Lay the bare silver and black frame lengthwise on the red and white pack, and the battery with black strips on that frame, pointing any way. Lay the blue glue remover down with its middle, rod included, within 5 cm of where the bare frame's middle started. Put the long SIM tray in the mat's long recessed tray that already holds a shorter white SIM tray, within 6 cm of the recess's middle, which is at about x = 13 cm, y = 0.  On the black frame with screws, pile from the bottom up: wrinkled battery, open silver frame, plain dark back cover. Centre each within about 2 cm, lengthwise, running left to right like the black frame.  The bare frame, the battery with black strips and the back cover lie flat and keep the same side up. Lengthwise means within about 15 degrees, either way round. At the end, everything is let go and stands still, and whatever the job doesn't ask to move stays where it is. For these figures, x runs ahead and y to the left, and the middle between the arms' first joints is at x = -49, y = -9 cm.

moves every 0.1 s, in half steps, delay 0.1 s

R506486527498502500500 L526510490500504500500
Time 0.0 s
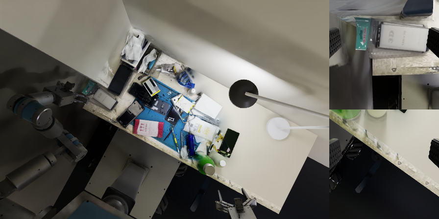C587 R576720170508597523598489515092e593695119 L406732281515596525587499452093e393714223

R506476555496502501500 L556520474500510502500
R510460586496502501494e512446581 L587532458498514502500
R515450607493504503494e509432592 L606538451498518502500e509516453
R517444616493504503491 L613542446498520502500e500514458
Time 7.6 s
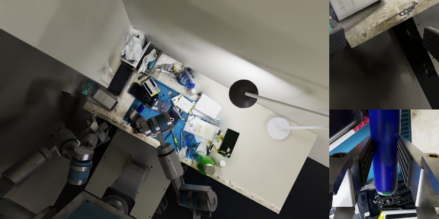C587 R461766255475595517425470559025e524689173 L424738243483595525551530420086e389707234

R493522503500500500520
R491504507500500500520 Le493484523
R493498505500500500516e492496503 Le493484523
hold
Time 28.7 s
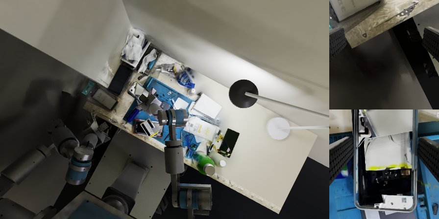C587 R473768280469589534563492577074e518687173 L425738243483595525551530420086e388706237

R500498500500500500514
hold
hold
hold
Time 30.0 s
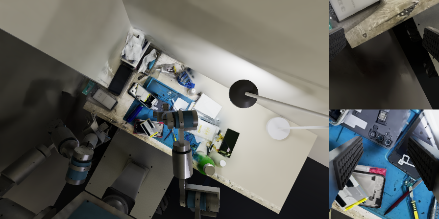C587 R506757251498600507599503486043e526687173 L425738243483595525551530420086e388706237

R541550468489530492500
R516546484494512497500
R505532497
R500516500
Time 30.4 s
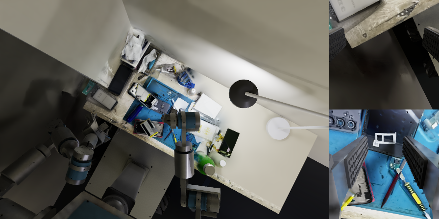C587 R511766247501600502596499473041e526689172 L425738243483595525551530420086e388706237

R500504498
hold
hold
hold
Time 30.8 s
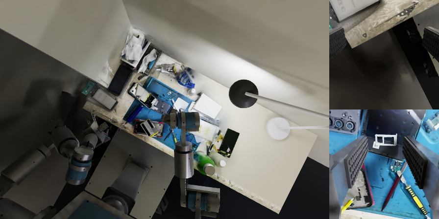C587 R511767247501600501596499473041e526690171 L425738243483595525551530420086e388706237

R502514502
R504528503
R502528500
R500522500
R500510500500500500473
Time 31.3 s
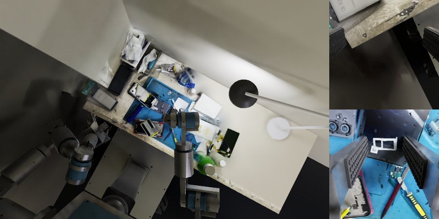C587 R512772247501600501596499472041e526691171 L425738243483595525551530420086e388706237

R500502500500500500473
R498500502500498500484
R502500500500500500488
R502500500500500500488
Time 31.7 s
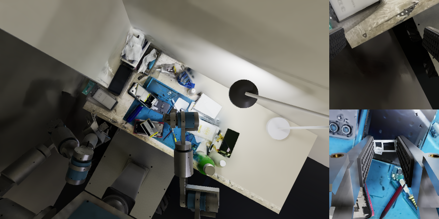C587 R511772248501600502596499473026e526691171 L425738243483595525551530420086e388706237

R502502498500500500488
hold
hold
hold
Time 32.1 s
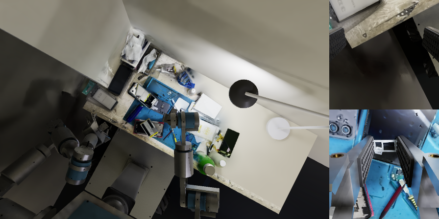C587 R511772248501600502596500473026e526690171 L425738243483595525551530420086e388706237

hold
R500472502
R500442502
R486442542515492496490
R474456579527486494490
R465480598531482494490
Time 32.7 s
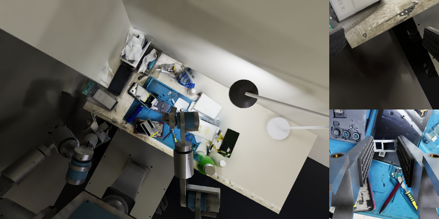C587 R509762255503599511597499478026e525689172 L425738243483595525551530420086e388706237

R464498606533480493490
R462504606535480495490
R462504606535480497490
R466522594531484498490
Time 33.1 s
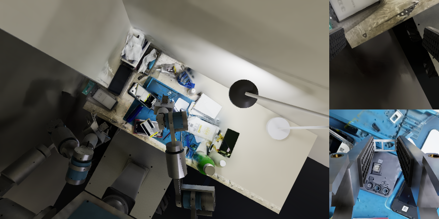C587 R502762279504593537600499492026e521689172 L425738243483595525551530420086e388706237

R472536583527486498490
R483540544514492500490
R495540509
R498524498500500500514
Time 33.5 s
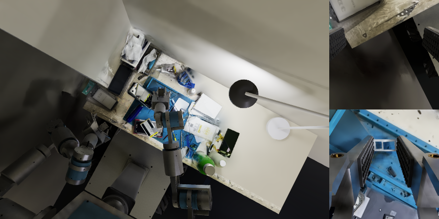C587 R499770289501588548600499498026e519690171 L425738243483595525551530420086e388706237

R498506500500500500514
R500500500500500500512
hold
hold
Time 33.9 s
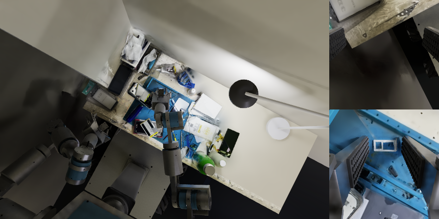C587 R498771289501588548600499498038e519690171 L425738243483595525551530420086e388706237

hold
R500470500
R500442500
R524434475498516500511
R546438446496534499511
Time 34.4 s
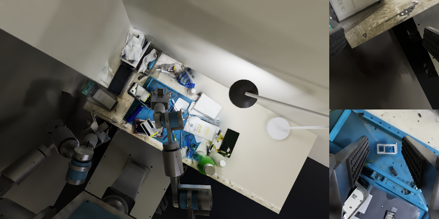C587 R500761287503588547600499494042e520692170 L425738243483595525551530420086e388706237

R568470421496546497522
R578496408498554498517
R583512403502554498525
R581516405505554497517
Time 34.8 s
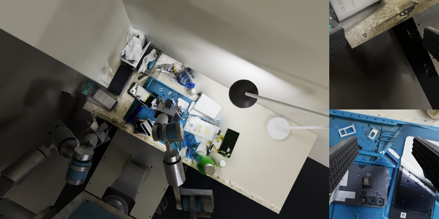C587 R515757269521588542590500456068e524700164 L425738243483595525551530420086e388706237

R551538439503534496513e521538465
R520554475500512498505e523522479
R509546491
R505532497
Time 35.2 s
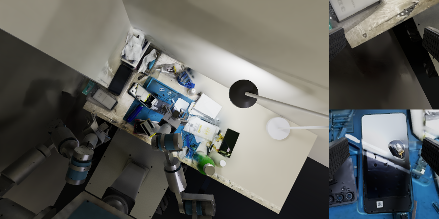C587 R522766261529587539582498442080e527707158 L425738243483595525551530420086e388706237

R500514500
hold
hold
hold
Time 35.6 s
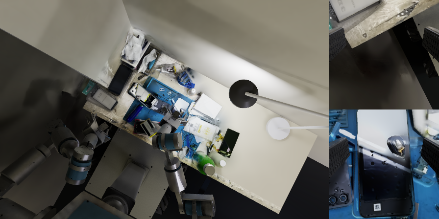C587 R522767261529587539582498442080e527708157 L425738243483595525551530420086e388706237

R499514504500494500500
R501528506500488500500
R502530502500492500500
R500522500
R500512500500500500481e512500500
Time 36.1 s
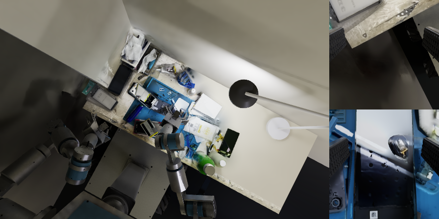C587 R523772262527587541585499447080e528709156 L425738243483595525551530420086e388706237

R500504500500500500481e514498502
R502500500500500500486
R505504495
hold
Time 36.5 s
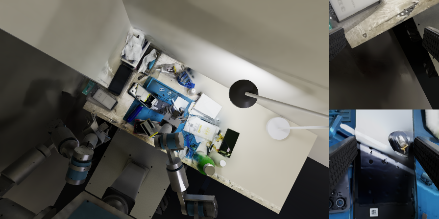C587 R522772262526587542585500447064e529709156 L425738243483595525551530420086e388706237

hold
R502502500500500500507
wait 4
R495486503502492500500
R491470509502484500500
R485478518506472501500
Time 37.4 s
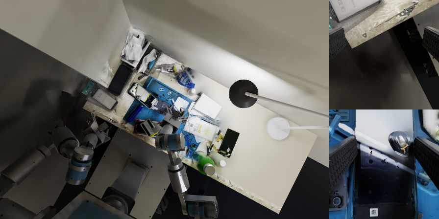C587 R521770262524587543588499452064e532710154 L425738243483595525551530420086e388706237

R478492527510462501500
R478502527508458501500
R476500527508458501500e553504485
R485508518506472503500e540502490
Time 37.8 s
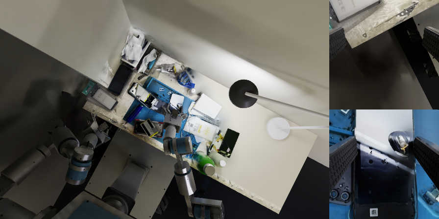C587 R516769268509584553598502481064e538712152 L425738243483595525551530420086e388706237

R494516511504486503500
R497510506502494500516
R500500502502498500516
R498506502501498496512
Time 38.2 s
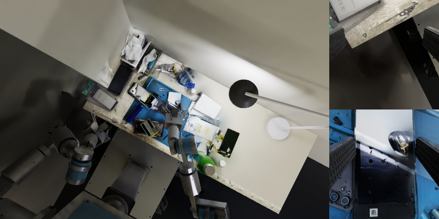C587 R516771269505583555599503487076e542712150 L425738243483595525551530420086e388706237

R498514502497496493500
R498508502499498496483
R500500502500500498483
R500500502500500500488
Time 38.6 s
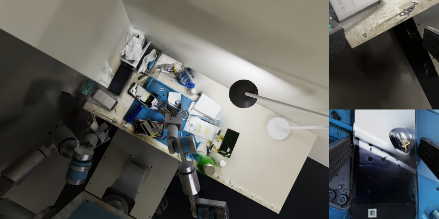C587 R514772270506583555599500489070e541712151 L425738243483595525551530420086e388706237

R500502500500500500493
R500500500500500500493
R500500500500500500493
hold
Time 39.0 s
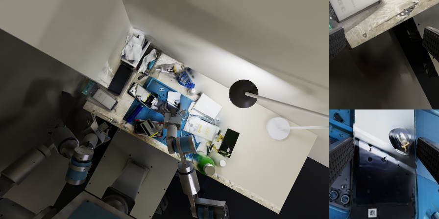C587 R515772270506583555599500489070e541711152 L425738243483595525551530420086e388706237

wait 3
R500470500
R500442500
R462434513500476498490
R426438523498452498490
R398462532498438498490
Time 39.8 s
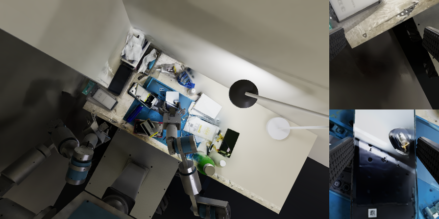C587 R508761271498584554600498507070e542707157 L425738243483595525551530420086e388706237

R384488536499428496490
R377496537499424496490
R375492538501426496490
R384502534501432496490e418428561
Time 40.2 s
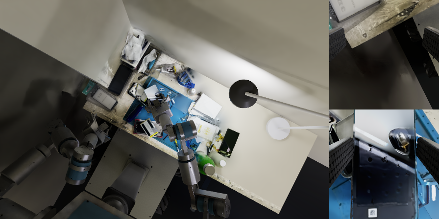C587 R483760279473586544580494560070e535695167 L425738243483595525551530420086e388706237

R394512531500438498490e394406559
R437524517500468500490
R475530504
R496522499500500500514
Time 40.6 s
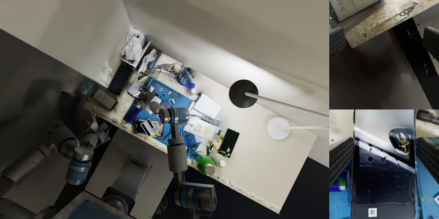C587 R470766282464586535560493579070e522684175 L425738243483595525551530420086e388706237

R498504500500500500512
R496498501500500500509
hold
hold
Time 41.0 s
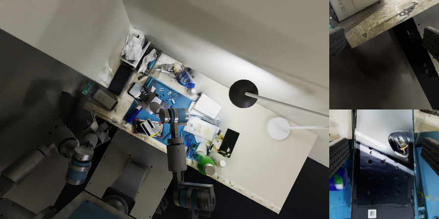C587 R470767282464587535561493579079e521684175 L425738243483595525551530420086e388706237

hold
hold
R500472498
R503448496
R519434479497500495500
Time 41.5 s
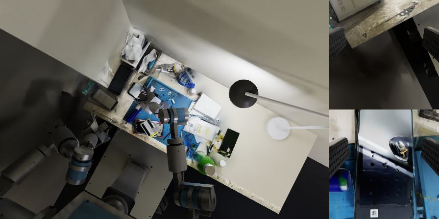C587 R469761282464586535560493579079e524684175 L425738243483595525551530420086e388706237

R534428459495500491500
R536446459495498491500
R530470464495500493500
R515486482e503512492
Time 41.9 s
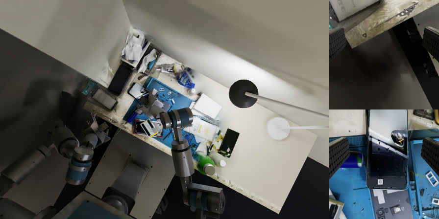C587 R475749274468589532560493579079e530686175 L425738243483595525551530420086e388706237

R507496497e493508495
hold
hold
hold
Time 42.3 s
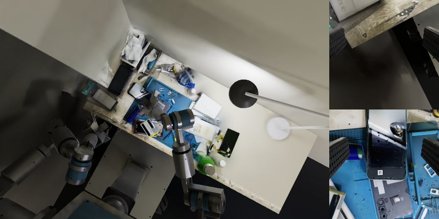C587 R476749274469590532561492579079e530686174 L425738243483595525551530420086e388706237

hold
hold
hold
hold
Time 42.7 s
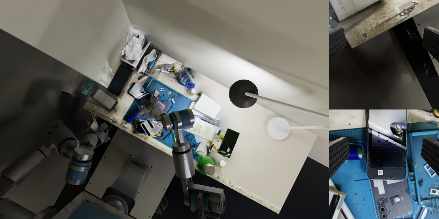C587 R476749274469590532561492579079e530686174 L425738243483595525551530420086e388706237

hold
hold
hold
hold
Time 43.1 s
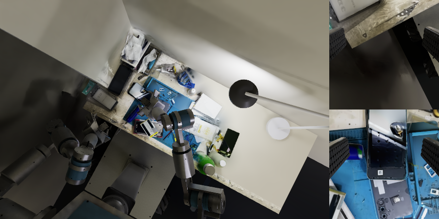C587 R476749274469590532561492579079e530686174 L425738243483595525551530420086e388706237

hold
hold
hold
hold
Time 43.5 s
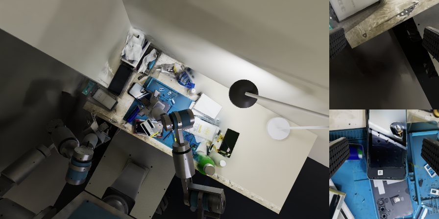C587 R476749274469590532561492579079e530686174 L425738243483595525551530420086e388706237

done
